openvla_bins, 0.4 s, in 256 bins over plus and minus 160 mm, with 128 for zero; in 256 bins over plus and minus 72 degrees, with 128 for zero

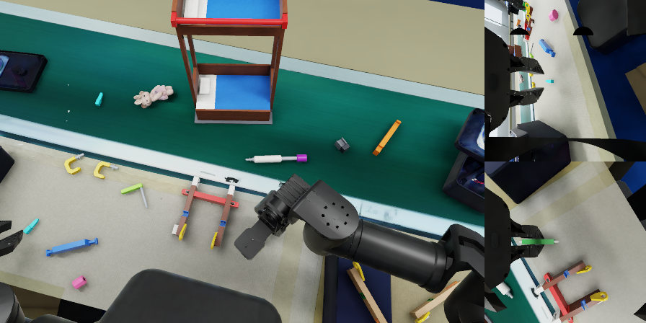R 74 168 851, 0 39 92, -72 -64 27, 14. L -580 176 823, 39 -26 88, -84 -50 22, 38. Camera 881, 0 -39 -92

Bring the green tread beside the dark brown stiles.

128 128 130 128 128 128 0 128 128 131 128 128 128 93
